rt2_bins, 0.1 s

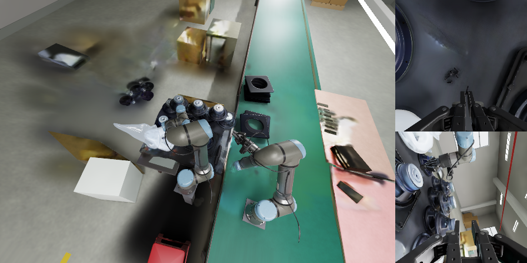R 475 52 249, 44 90 0, 22 -11 97, 23. L 456 517 58, 0 -1 -100, 31 -95 0, 7. Camera -263 91 1304, 51 19 -84, 37 -93 1

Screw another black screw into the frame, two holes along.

0 128 128 128 128 128 128 185 128 128 128 128 128 128 255
